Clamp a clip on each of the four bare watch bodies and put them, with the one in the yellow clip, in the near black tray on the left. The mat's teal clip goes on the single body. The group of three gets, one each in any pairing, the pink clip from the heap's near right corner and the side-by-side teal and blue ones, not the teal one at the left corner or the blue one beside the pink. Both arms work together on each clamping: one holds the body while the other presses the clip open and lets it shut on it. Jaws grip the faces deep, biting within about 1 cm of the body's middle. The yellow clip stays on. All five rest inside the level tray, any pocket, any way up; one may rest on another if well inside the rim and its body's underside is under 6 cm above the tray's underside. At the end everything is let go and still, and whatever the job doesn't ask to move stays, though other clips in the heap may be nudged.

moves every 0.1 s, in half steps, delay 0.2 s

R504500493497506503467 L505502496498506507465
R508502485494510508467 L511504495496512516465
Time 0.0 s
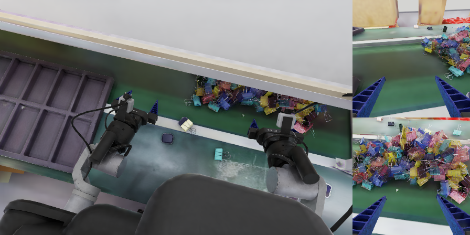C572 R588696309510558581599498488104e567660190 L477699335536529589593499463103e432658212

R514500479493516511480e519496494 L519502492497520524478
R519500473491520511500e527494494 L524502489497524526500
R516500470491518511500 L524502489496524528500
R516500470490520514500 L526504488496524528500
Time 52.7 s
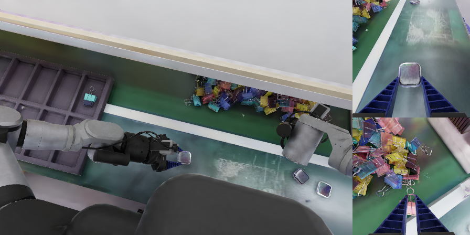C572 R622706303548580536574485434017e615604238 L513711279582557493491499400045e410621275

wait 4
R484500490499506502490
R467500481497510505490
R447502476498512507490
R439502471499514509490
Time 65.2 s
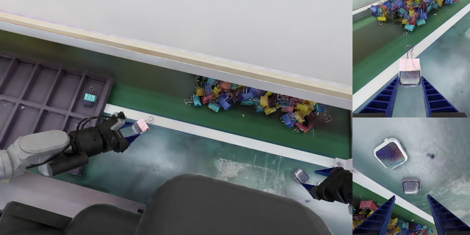C572 R622711260485597521420500440067e627597196 L471702303568561542554498416045e387610245

R497524505 L442500528499484502490
R497522505500502500500 L434500531499482502490
R499520502 L434500531499482502490
R497518503 L436502530500482500490
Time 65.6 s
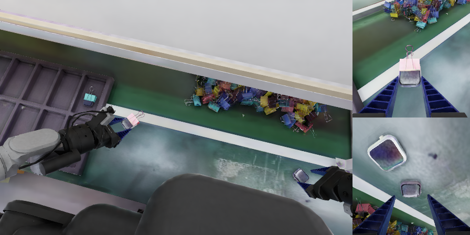C572 R621714261484597521420500440067e627600197 L463702308563561547561498421045e386610242

R499518502 L438502531500482500490
R499514502 L436502530499482502490
R501512502 L437500532499484502490
R501510502 L436502530498484501490
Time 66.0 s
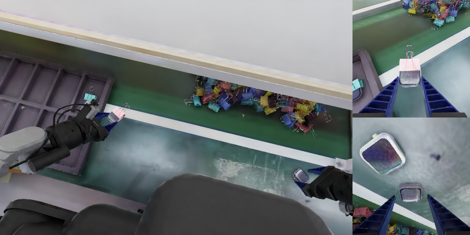C572 R621718262484597521420500441067e626604198 L448702315555562555572498430045e385609237

R500508500 L434502531500482500490
R500506500499500498460 L436502530501482502490
R500502500500500500460 L436504530499482502490
R498500501500500500460 L437502532498482501490
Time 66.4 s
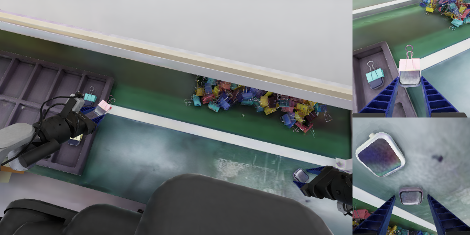C572 R621720262485597521419500441060e626605199 L435702321548563561579498439045e384609236

R500500500500500500460 L437502534501484502490
R499490498500498500460 L437500534501484502490
R499480498500500500460 L437502532498482501490
R500470500 L437502534500482500490
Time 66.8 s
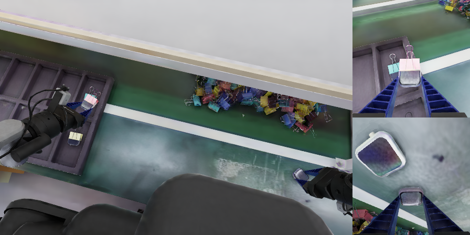C572 R621720262485597521420500440045e626605199 L422703327539564566586499450045e385609236

R499464502 L437504532501484502490
R501468502 L438504531499484502490
R501474502 L442502530498484501490
R499484502 L464500519500490500490
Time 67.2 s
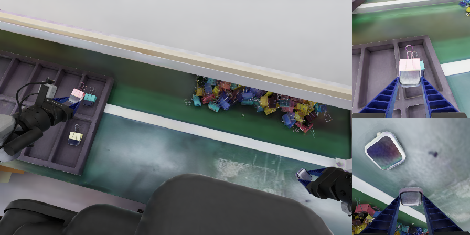C572 R621714262485597521420500441045e627600198 L409704333530564570592499461045e385610238

R499492502 L469502516501492502490
L469502516500492500490
L469502516500492500490
L475502514500492500490
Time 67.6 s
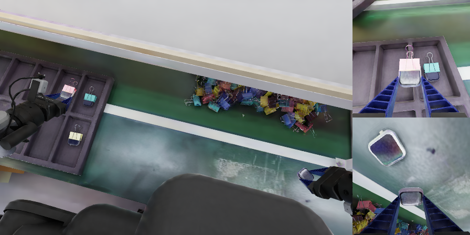C572 R621712262485597521420500441045e627598197 L401704338525565572595499468045e386611240

L486502508
L489502505500496500490
L489502505
L488500508500496500490
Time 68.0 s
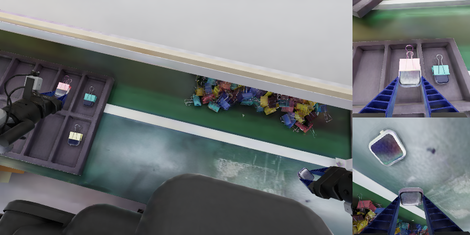C572 R621712262485597521420500441045e627598197 L396705340521565573596500472045e386611241

L488500508
L487502506498496501490
L487502506
L490498507501498502490
